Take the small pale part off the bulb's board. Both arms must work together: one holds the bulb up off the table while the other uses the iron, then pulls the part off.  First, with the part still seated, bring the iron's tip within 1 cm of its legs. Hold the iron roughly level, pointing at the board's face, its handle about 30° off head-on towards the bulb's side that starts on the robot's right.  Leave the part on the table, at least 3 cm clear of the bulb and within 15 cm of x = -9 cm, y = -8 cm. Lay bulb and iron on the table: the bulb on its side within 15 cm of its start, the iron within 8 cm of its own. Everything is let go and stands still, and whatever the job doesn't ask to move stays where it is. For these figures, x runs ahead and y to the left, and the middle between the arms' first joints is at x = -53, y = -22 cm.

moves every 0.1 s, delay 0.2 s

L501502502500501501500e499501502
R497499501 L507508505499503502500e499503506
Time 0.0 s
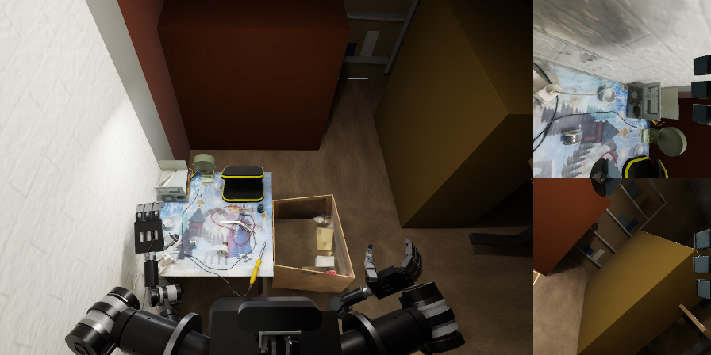C558 R625815362501538593400500501114e620812276 L401823388500596529427480566114e434801258

R497500501 L513516511498506505500e497505511
L519524516498509508500e494508518
L526530520498513509500e492510524
L532536522496516510500e491511529
L537542521495519511500e489511533
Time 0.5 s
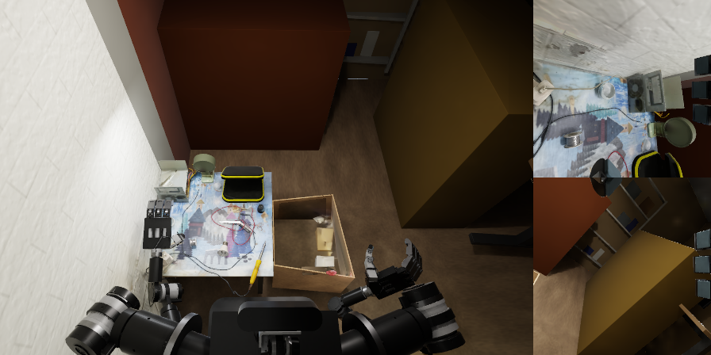C558 R625815362501538593400500501114e620812276 L407831394494596528438475574114e432804264

L541546518495522510500e488510536
L543548513493523509500e488508539
L544548507492524508500e488505540
L543547499491525506500e487503540
L539543492490525504500e487501539
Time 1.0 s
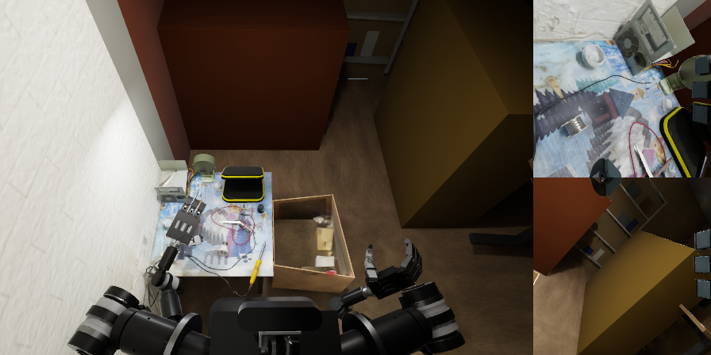C558 R625815362501538593400500501114e620812276 L431859403485597521482476595114e424809284

L534538487490523503500e487499537
L529531482490521501500e488497533
L524523480491519500500e490496529
L518516481492515500500e492496524
L513510484493511499500e494496517
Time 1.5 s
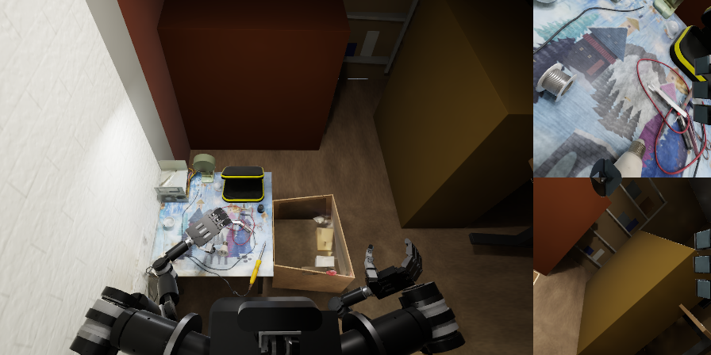C558 R625815362501538593400500501114e620812276 L448878396488599509524494597114e418809302

L507506491496506499500e496497511
L503502496e499499504
L502501498
L503501498
L502501499
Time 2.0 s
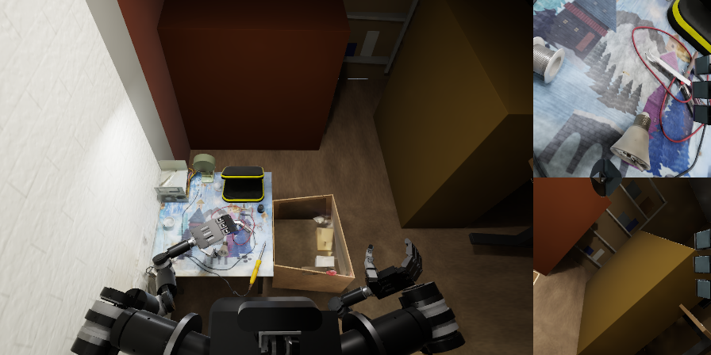C558 R625815362501538593400500501114e620812276 L451880392490599505534499594114e415807308

L502501499
L502501498
L501500499
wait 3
R488496507501495499494 L501504499500502500492
R477492514503490498494 L502508498500503500492
R460487520504484497496 L502515496500504500484
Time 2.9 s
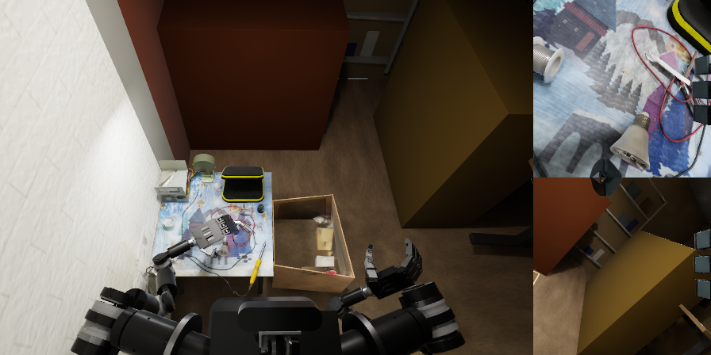C558 R623814363499537593400501499108e620812277 L452881391490599504535500594105e414807310

R446483524504479496495 L503520495500505500482
R441482521505478495496 L501520496499503500496
R440483518505478495494 L500519499499502500493
R438485514504478494496 L498512500
R438486509504479493495 L495504501500499499500
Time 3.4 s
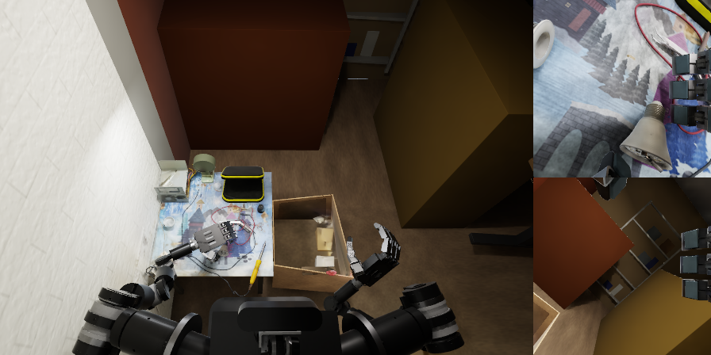C558 R595806374467531589408509463098e620812282 L453892389490599505541500591082e409804319

R437488504504479493496 L492502501500497500500
R436489501504480493494 L490500501500495500500e506510481
R436492496504480492496 L492501501501495500489
R436494493504480491495 L495501502500495500489
R436497489503480490496 L494501502500495500495
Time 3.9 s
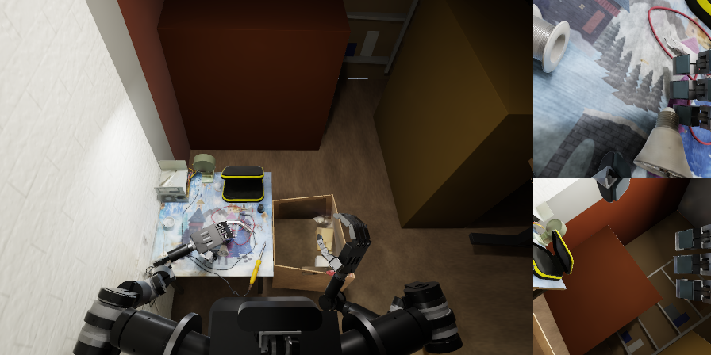C558 R561800376439531573431525431081e619812290 L449893390490599504536500593071e407803321

R437499485503480489495 L494501500500495500494
R438503481504481488496 L494502499500494500496
R439506478504481488494 L494501498500494500500
R441511475503481487495e492500504 L494501497499495500496
R443515474503482486495e491500502 L495502496500495500495
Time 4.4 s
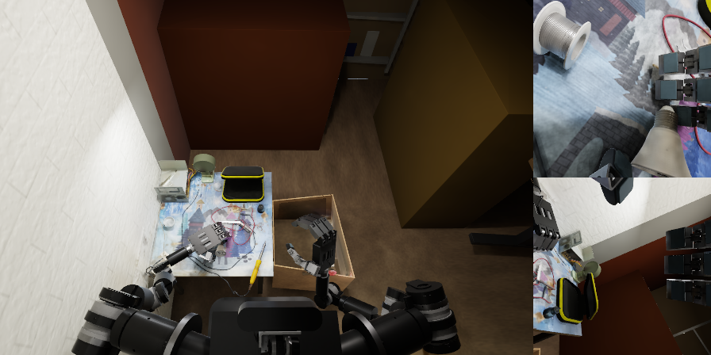C558 R526800367423542548468540414070e617812297 L446893390489599504526499596059e410806314

R447521471504483484496 L496502495500495500500
R449524469505483483495 L496502494500495500500
R464533466505482481496 L497501495500496500496
R480540464505482479495e518498506 L498501496
R493550466507483476496e524497504 L499501498
